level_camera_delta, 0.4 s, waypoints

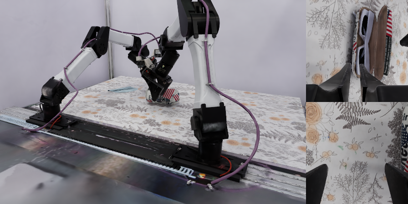R 17 308 966, -48 86 16, 36 3 93, 83. L 8 294 1166, 75 48 -45, -10 -59 -80, 12. Camera 383, 0 33 94, 100 0 0

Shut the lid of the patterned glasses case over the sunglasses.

R500500500500500500501 L494494499497502499499
